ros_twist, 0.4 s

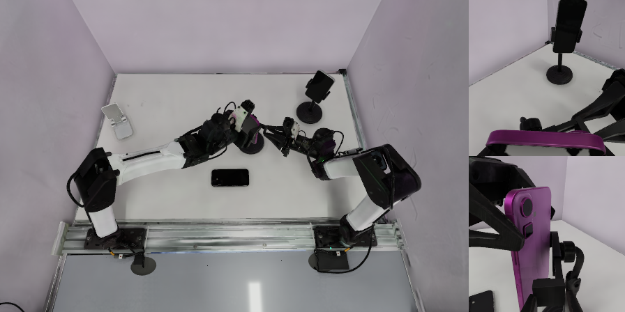R 324 -138 187, 43 90 -1, 90 -43 4, 23. L 333 -72 238, 66 -68 -32, -73 -68 -6, 72. Camera -150 -24 948, 45 1 -89, -1 -100 -1

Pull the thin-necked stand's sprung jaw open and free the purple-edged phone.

right_twist: {linear: {x: 0.024, y: 0.051, z: -0.010}, angular: {x: 0.01, y: -0.01, z: -0.01}}
right_gripper: {position: 0.000}
left_twist: {linear: {x: -0.005, y: 0.000, z: 0.005}, angular: {x: -0.02, y: -0.01, z: -0.12}}
left_gripper: {position: 0.031}
